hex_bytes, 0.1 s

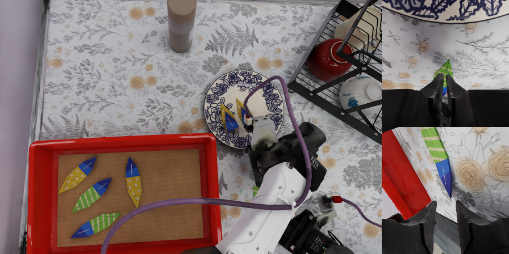R 232 692 -164, -60 67 45, 54 74 -40, 30. L 211 692 -35, -1 100 1, 97 1 23, 5. Camera 723, 5 99 13, 100 -5 0

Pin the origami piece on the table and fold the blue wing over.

800800800800800800AFC8008008008078037FDF77
